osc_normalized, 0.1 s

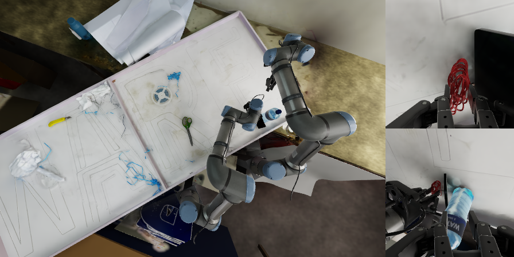R 500 -538 200, -56 29 -78, 0 -94 -34, 33. L 340 -396 32, -30 -17 -94, -12 -97 22, 27. Camera 376 98 1149, 10 -4 -99, -41 -91 -1

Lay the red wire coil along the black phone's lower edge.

[0.000, 0.000, 0.000, 0.000, 0.000, 0.000, 0.24, -0.002, -0.001, -0.008, 0.000, 0.000, 0.000, 0.79]
